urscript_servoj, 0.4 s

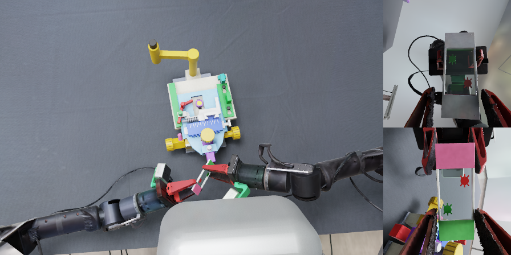R joints 9 132 -31 -70 -42 -34, 280 -16 193, 25 86 -44, 37 34 86, 33. L joints 15 130 -55 -133 27 78, 242 32 187, 20 -95 25, 31 31 90, 46. Camera 169 47 1035, 26 -3 -97, -10 -99 0
servoj([0.1633, 2.3111, -0.5331, -1.2163, -0.7345, -0.5896]) # right
rq_move(170) # right
servoj([0.2638, 2.2773, -0.9629, -2.3249, 0.4800, 1.3639]) # left
rq_move(138) # left

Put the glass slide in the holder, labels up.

rq_move(255) # right
servoj([0.2554, 2.2855, -0.9648, -2.3317, 0.4736, 1.3803]) # left
rq_move(135) # left
